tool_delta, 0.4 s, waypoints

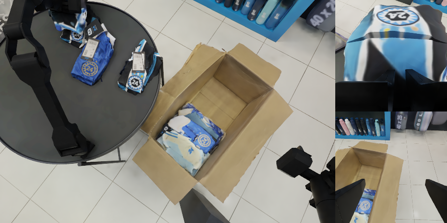R 368 466 0, 41 65 63, 85 -2 -53, 86. L -446 643 646, -1 81 59, 100 6 -8, 7. Camera 753, 0 97 26, 100 0 0

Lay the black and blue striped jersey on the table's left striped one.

R500500500 L496501507500500500493
